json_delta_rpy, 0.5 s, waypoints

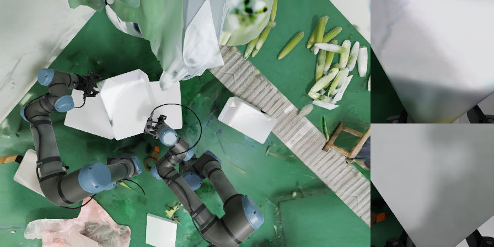R 332 -46 438, 10 31 -94, 94 -33 -1, 65. L 550 273 435, -6 -41 -91, -96 27 -6, 66. Camera 452 -213 1565, -10 0 -99, 1 -100 0

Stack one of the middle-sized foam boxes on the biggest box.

{"right": {"position": {"x": 17.2, "y": 20.9, "z": 5.0}, "rotation": {"roll": 1.0, "pitch": -0.7, "yaw": 4.1}, "grip": 0.63}, "left": {"position": {"x": -8.2, "y": 30.8, "z": 0.9}, "rotation": {"roll": -0.4, "pitch": -0.1, "yaw": 4.2}, "grip": 0.65}}
